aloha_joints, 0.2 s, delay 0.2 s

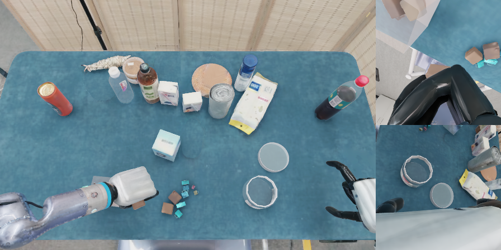R joints 7 -54 2 -104 -92 84 1, 329 -351 227, 33 56 -75, 88 10 46, 102, tips -16 72 136, -21 160 137, -27 79 86, -39 82 70, -56 79 65. L joints -72 -52 4 -117 74 21 12, 284 131 135, -41 7 -91, 42 -87 -26, 33, tips 9 96 113, 27 127 139, 30 80 88, 41 83 68, 58 79 64. Camera 235 -11 846, 36 2 -93, 4 -100 0
[-1.260, -0.905, 0.063, -2.050, 1.287, 0.368, 0.217, 0.33, 0.009, 0.096, 0.113, 0.027, 0.127, 0.139, 0.030, 0.080, 0.088, 0.041, 0.083, 0.068, 0.058, 0.079, 0.064, 0.121, -0.941, 0.043, -1.813, -1.607, 1.460, 0.016, 1.00, -0.016, 0.072, 0.136, -0.021, 0.160, 0.137, -0.027, 0.079, 0.086, -0.039, 0.082, 0.070, -0.056, 0.079, 0.065]

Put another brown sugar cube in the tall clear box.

[-1.123, -0.776, 0.059, -2.048, 1.495, 0.384, 0.036, 0.00, 0.009, 0.096, 0.114, 0.027, 0.127, 0.138, 0.030, 0.080, 0.088, 0.041, 0.083, 0.068, 0.058, 0.079, 0.064, 0.121, -0.941, 0.043, -1.813, -1.607, 1.460, 0.016, 1.00, -0.016, 0.072, 0.136, -0.021, 0.160, 0.137, -0.027, 0.079, 0.086, -0.039, 0.082, 0.070, -0.056, 0.079, 0.065]
